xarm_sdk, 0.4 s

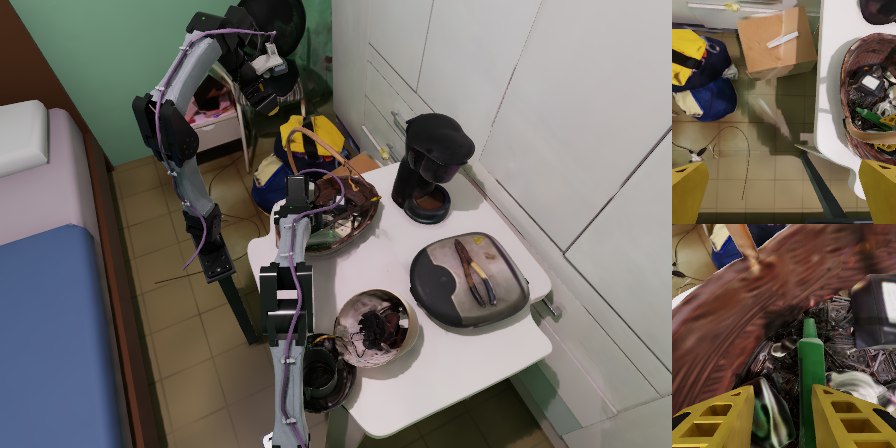R 279 256 55, 34 53 -78, 88 -46 8, 32. L 274 483 299, 46 -1 -89, 2 -100 2, 93. Camera 43 -401 959, 26 53 -81, 90 -44 0
right.set_servo_cartesian([279.2, 256.0, 54.8, 174.4, -38.7, 65.8])
right.set_gripper_position(292)
left.set_servo_cartesian([274.4, 482.8, 299.1, 178.5, -27.0, 2.1])
left.set_gripper_position(850)

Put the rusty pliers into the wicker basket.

right.set_servo_cartesian([278.9, 202.4, 139.3, 170.3, -49.2, 71.0])
left.set_servo_cartesian([274.4, 482.7, 299.2, 178.4, -27.0, 2.1])
